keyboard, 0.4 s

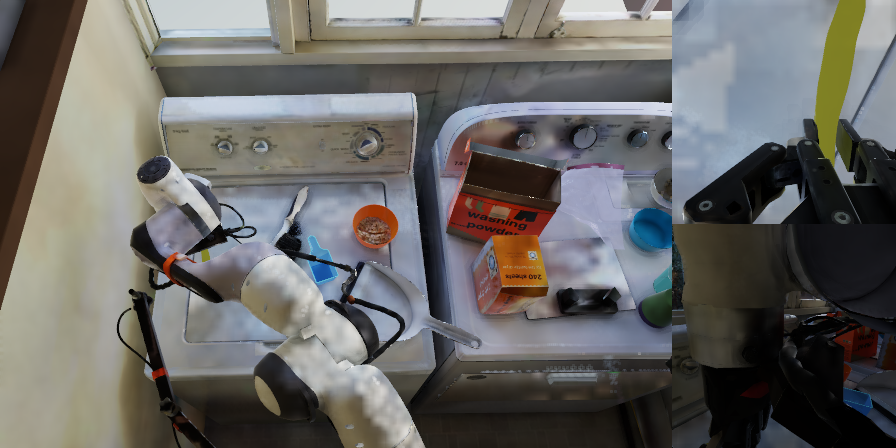R -333 1169 568, 5 100 2, -94 5 -35, 18. Camera 1239, 0 88 47, 100 0 0

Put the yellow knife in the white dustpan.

> r1 s1 x18
